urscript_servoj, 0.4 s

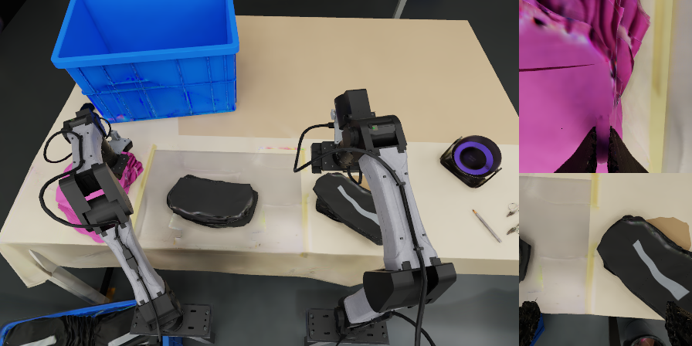R joints 11 90 105 -83 3 7, 330 -175 281, 37 2 -93, 5 -100 0, 92. L joints 29 133 119 -73 -2 37, 401 463 70, 3 5 -100, -15 -99 -5, 9. Camera -91 -5 914, 52 2 -85, 4 -100 0
servoj([0.1869, 1.5780, 1.8394, -1.4482, 0.0516, 0.1216]) # right
rq_move(6) # right
servoj([0.5125, 2.3175, 2.0706, -1.2683, -0.0292, 0.6533]) # left
rq_move(231) # left

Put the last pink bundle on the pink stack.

rq_move(4) # right
servoj([0.5064, 2.3562, 2.0696, -1.2906, -0.0038, 0.6469]) # left
rq_move(120) # left
